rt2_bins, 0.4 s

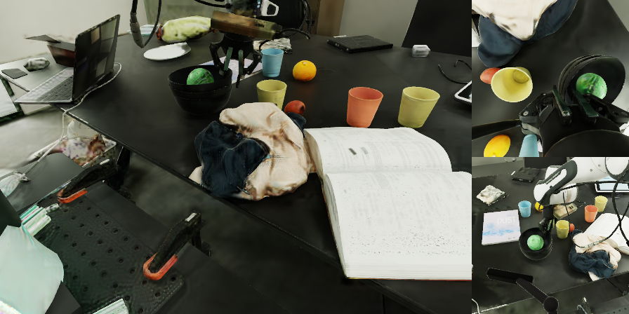R 610 189 84, -11 16 -98, -56 81 19, 33. Camera 53 -317 378, 60 54 -59, 65 -76 -2

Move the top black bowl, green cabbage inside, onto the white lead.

0 128 128 128 128 129 128 255
